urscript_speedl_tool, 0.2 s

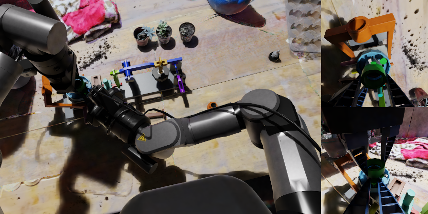R -221 740 285, -76 26 59, 61 0 79, 13. L -247 723 310, 0 100 0, -4 0 100, 46. Camera 841, 0 95 31, 100 0 0

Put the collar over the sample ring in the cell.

speedl(in_tool([0.000, 0.000, 0.000, 0.00, 0.00, 0.00]), a=5) # right
rq_move(234) # right
speedl(in_tool([0.007, -0.004, 0.003, -0.01, -0.05, 0.09]), a=5) # left
rq_move(255) # left
